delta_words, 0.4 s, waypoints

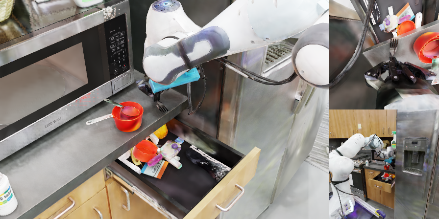R -28 682 916, -8 97 22, -91 2 -41, 11. Camera 720, 0 63 78, 100 0 0

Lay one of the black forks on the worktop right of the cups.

R left 21 down 13 away 8 tipaway 1 cw 2 tipleft 1 close 10
